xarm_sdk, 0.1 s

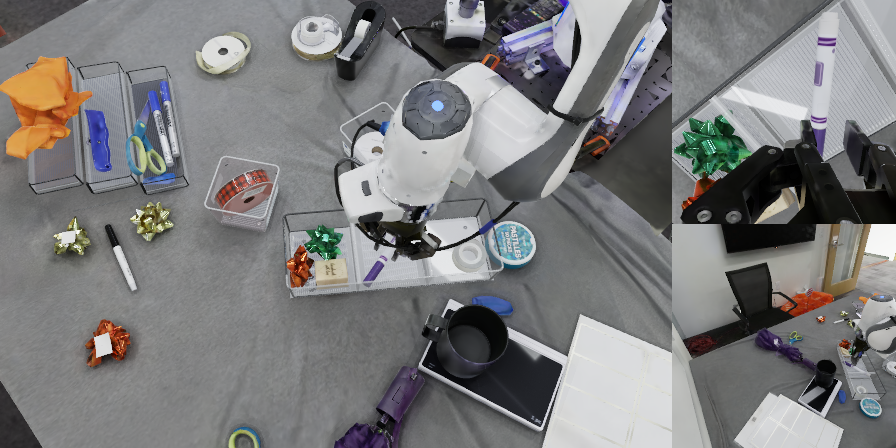R 558 39 56, 4 -5 -100, -25 97 -6, 29. Camera 863 257 863, -30 -34 -89, -75 66 0
arm.set_servo_cartesian([557.5, 38.5, 56.4, -176.8, 1.6, -165.3])
arm.set_gripper_position(278)

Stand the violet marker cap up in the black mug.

arm.set_servo_cartesian([570.4, 39.3, 33.1, -177.4, 3.0, -165.7])
arm.set_gripper_position(277)
